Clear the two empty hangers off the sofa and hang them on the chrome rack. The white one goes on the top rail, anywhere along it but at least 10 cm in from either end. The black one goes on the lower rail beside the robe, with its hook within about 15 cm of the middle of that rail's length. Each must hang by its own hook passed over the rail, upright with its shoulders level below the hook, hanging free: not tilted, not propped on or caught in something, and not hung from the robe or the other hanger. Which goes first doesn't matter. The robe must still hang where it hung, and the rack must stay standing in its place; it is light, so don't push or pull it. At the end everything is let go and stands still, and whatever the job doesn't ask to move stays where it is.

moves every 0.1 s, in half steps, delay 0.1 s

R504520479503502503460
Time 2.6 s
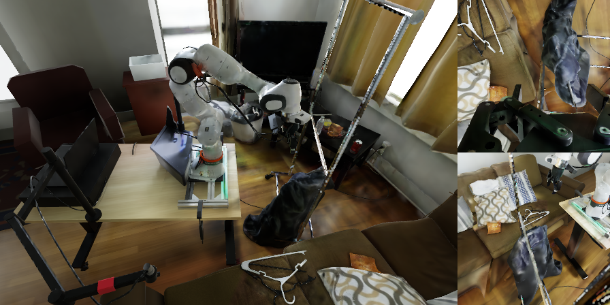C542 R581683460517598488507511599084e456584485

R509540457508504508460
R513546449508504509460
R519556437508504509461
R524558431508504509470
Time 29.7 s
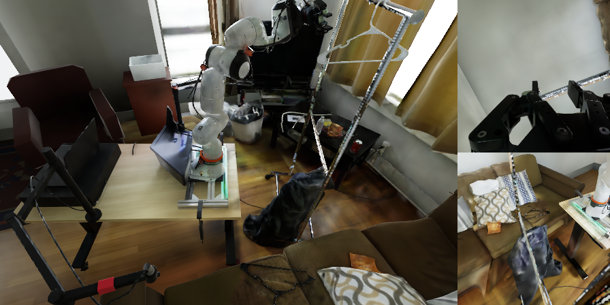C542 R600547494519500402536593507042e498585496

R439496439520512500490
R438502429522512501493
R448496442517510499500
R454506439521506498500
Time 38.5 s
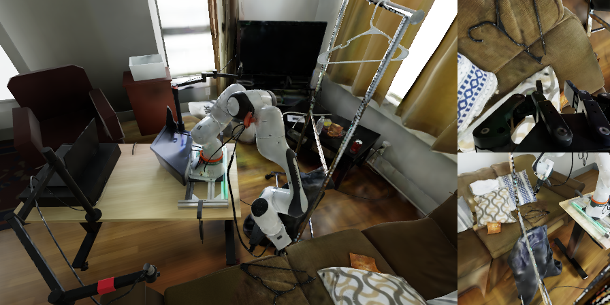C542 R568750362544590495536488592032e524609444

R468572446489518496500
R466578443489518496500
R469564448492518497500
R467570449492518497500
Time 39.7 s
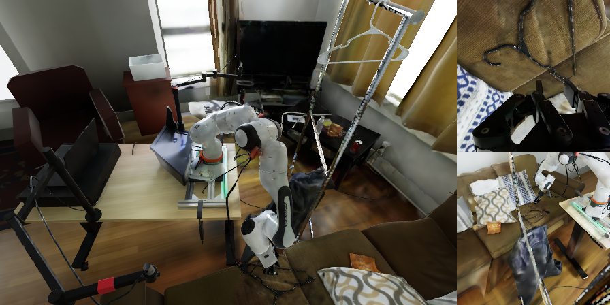C542 R561784352545588483542496591032e531635429

R465568450490518498500
R467564449490518498500
R468558451492518497500
R470544456495518498500
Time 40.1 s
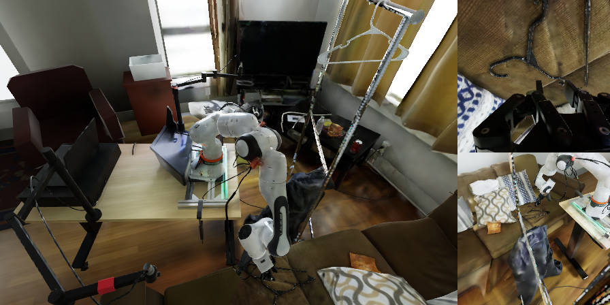C542 R558795349545587480544499590032e532645425

R473534459495516498500
R474526461494516496500
R475518463494516496500
R473516464496516495500
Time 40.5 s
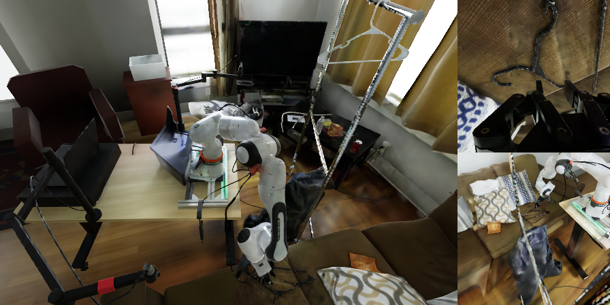C542 R557802347545587478544500590032e532651424

R474512465497516497500
R475510467497516497500
R475510467497516497500
R476508469497516497500
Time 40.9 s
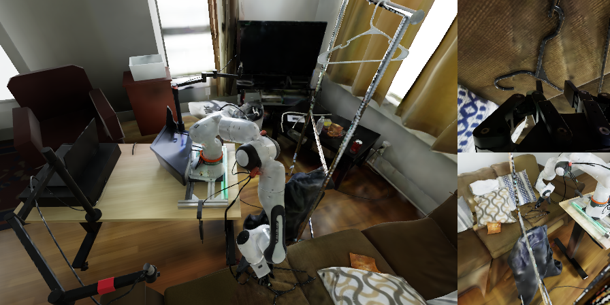C542 R556805346545586477545501589032e532655423

R476502469497516497500
R476498471497516497500
R475494472498516496500
R475492474498516496500
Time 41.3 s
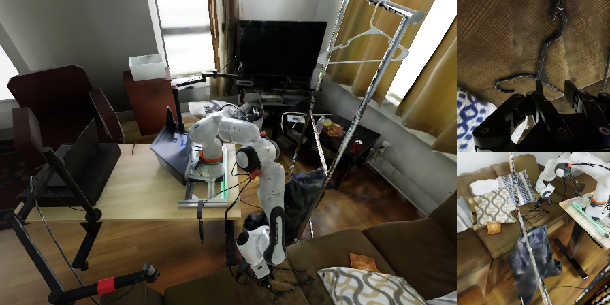C542 R556807345545586476545501589032e532657423

R475490474498516496500
R475490474498516496500
R478490479499512498500
R485492487499508498500
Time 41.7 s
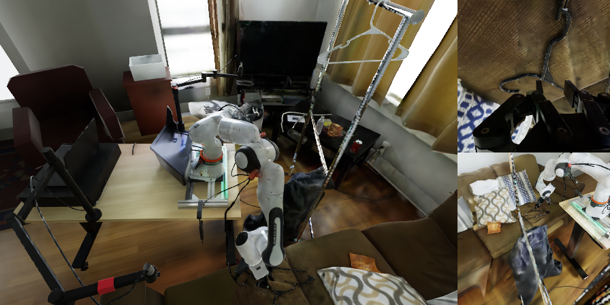C542 R555806343545586474549501587032e531657422

R496494495
R503494501
R504494505
R504494505
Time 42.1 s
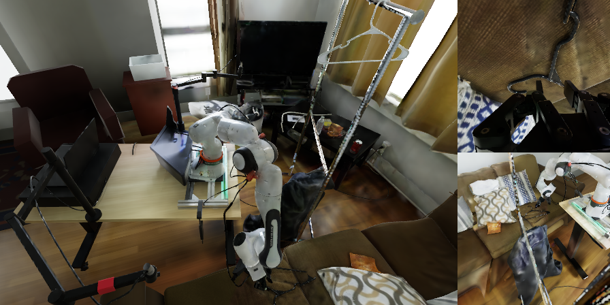C542 R553806341545585472551501586032e529657421

R502494504
R499496503
R497498503
R498498505
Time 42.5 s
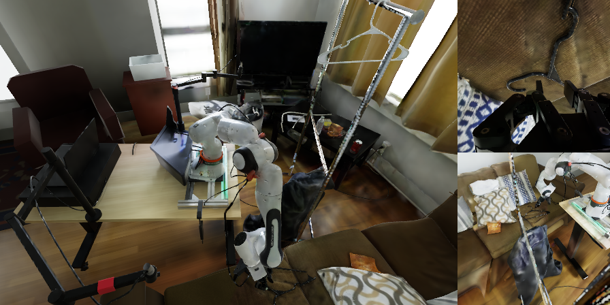C542 R554806341545585472551501586032e529656421

R496500506
R496500506
R498500505
hold
hold
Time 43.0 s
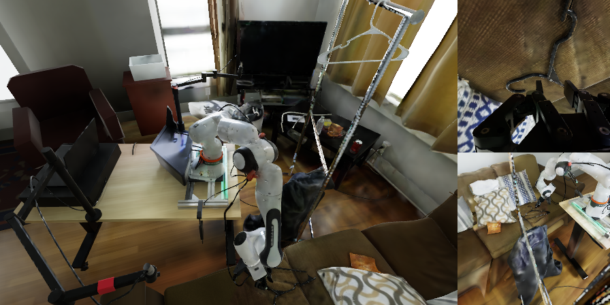C542 R553806342545585472551501586032e530656421

hold
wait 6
R501520502500502500500
R500540504
R497558508499502503500
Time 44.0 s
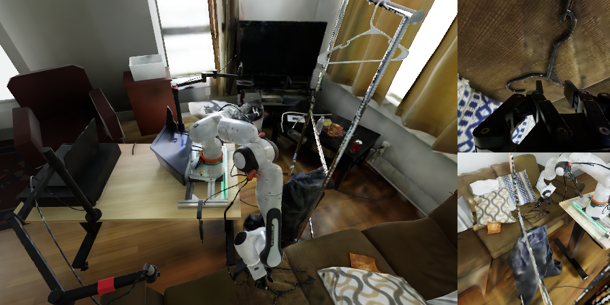C542 R553806342544585472551501586032e530656421

R497576508
R501576502
R503572492
R503560488
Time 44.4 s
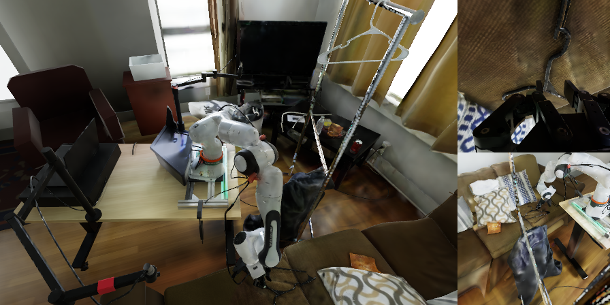C542 R552812345543586472552501585032e531661421

R504550485
R504540483
R504534483
R502528484
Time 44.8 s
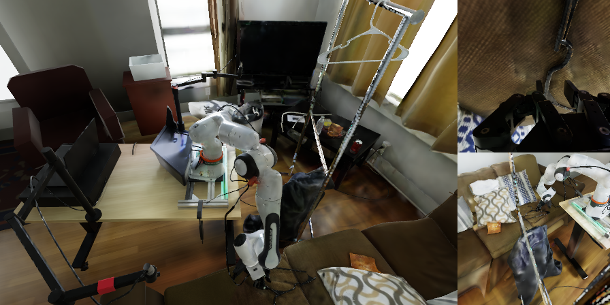C542 R553817345543586473552501586032e531666421

R502524484
R500520485496502502468
R500518485498502501468
R499518487498502501471
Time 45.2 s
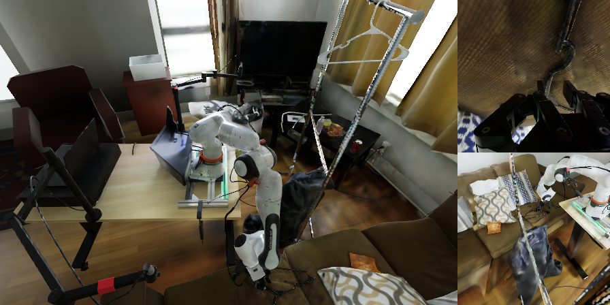C542 R553818345544586472552501585024e531667421

R499518487499500503480
R498518490499500503490
R498518494
R496518500
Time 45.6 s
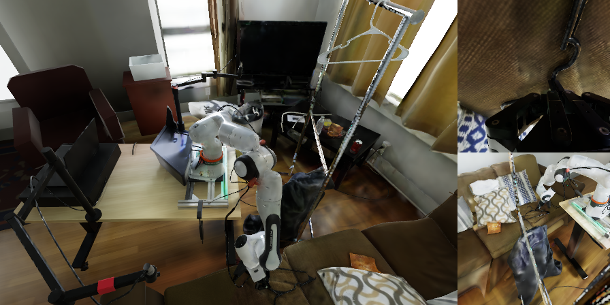C542 R554818343543585471552503585000e531668421

R493518505
R492518508
R492518508
R492518508
R492518508
R492498517
R494478527
R493442540
R495406553
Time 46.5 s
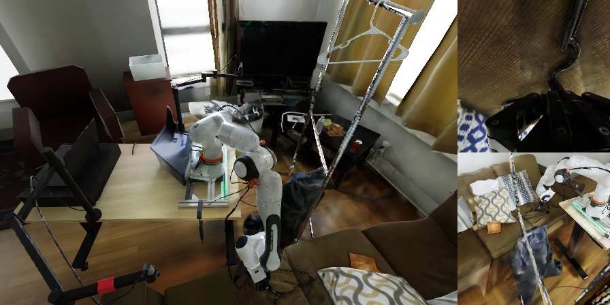C542 R554818342543585471552503585000e531667422

R498364564
R502328569
R500354561
R497368563
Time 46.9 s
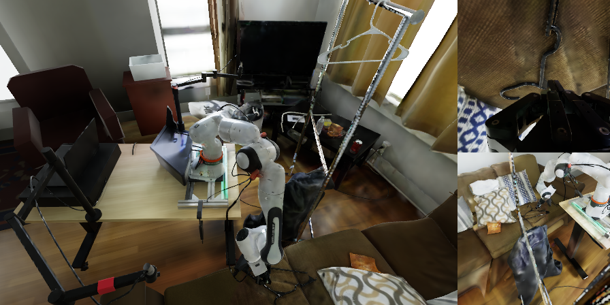C542 R554806346542586471552504585000e533656424

R492386562
R489418555
R491442545
R494460535
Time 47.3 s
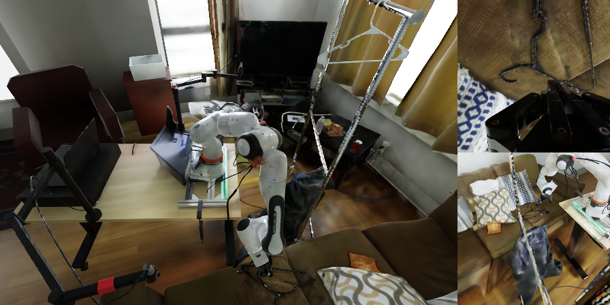C542 R554793350542586470553503585000e533643427

R494470531
R497474528
R498474525
R501476522
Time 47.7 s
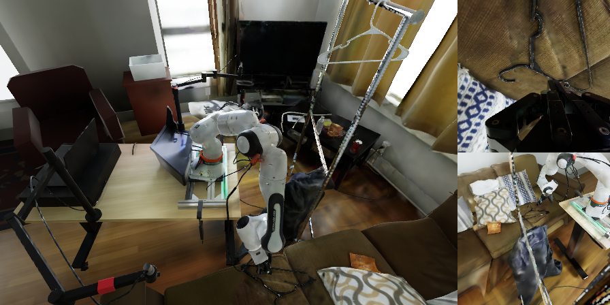C542 R553792352542586471553503585000e533640428

R498482516
R497490512
R496498506
R498504501
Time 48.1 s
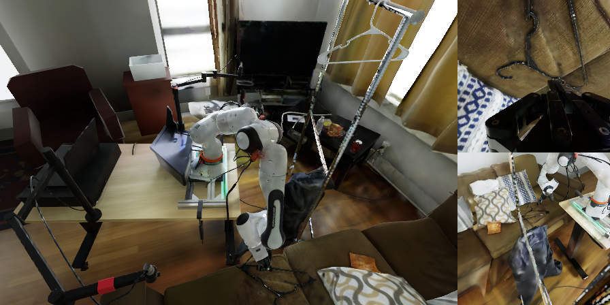C542 R554789355542586471552503585000e532636429

R499506498
R501506497
R500506496
R500506496
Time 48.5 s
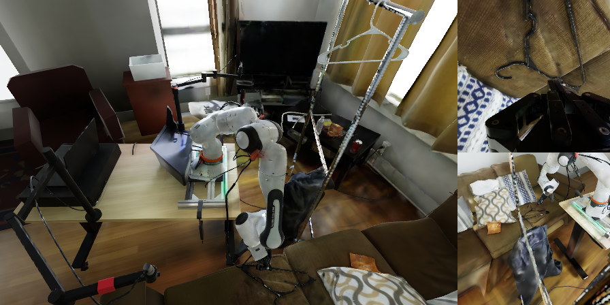C542 R553788355543586472552502585000e532636429

R500506496
R500506496
R500506496
R500506496
R501528487500500500532
R502550475500500500532
R503570466500500500529
R502582460500502500520
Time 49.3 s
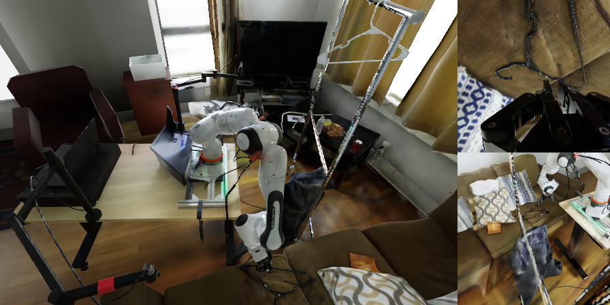C542 R554791354543586472551502586016e533639428

R501588456500502500511
R503588453
R505586452
R505584452
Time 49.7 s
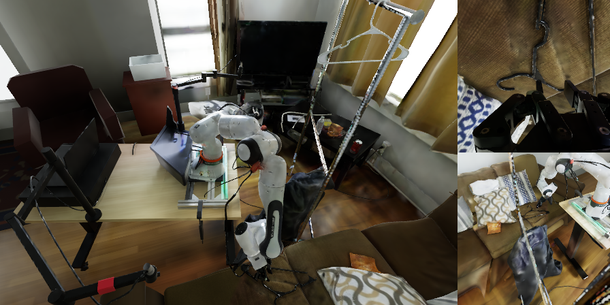C542 R553802349543586472550503587032e533650425

R506562463
R506556465
R507550466
R508546468
